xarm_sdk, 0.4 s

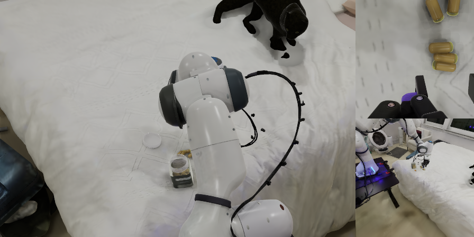R 626 -261 71, 2 -1 -100, 100 -2 2, 43. Camera -607 420 1454, 67 -31 -68, -42 -91 0
arm.set_servo_cartesian([625.8, -261.3, 71.1, 179.0, 0.5, 88.8])
arm.set_gripper_position(411)

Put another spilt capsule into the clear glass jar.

arm.set_servo_cartesian([630.3, -261.5, 68.6, 179.8, -0.1, 87.8])
arm.set_gripper_position(409)
